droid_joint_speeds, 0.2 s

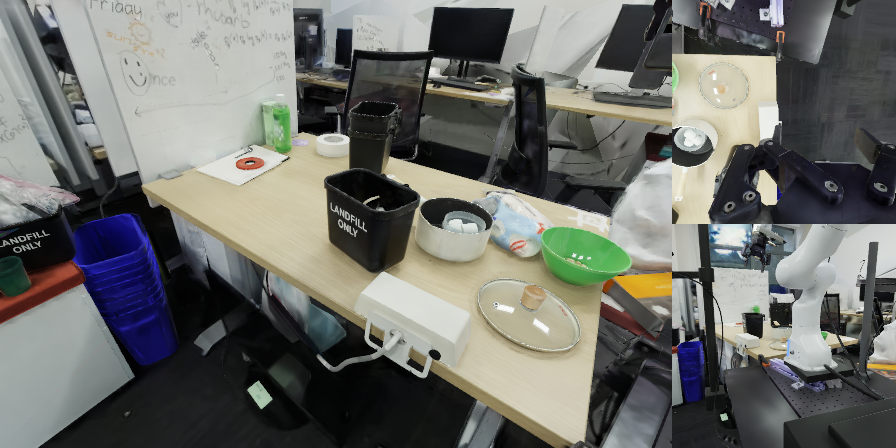R joints 12 -39 0 -140 15 100 -6, 318 132 420, -8 24 -97, -23 94 25, 88. Camera 257 499 459, 65 -53 -54, -62 -78 2

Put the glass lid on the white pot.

[-0.10, 0.03, -0.08, -0.26, -0.14, 0.27, -0.18, 0.01]
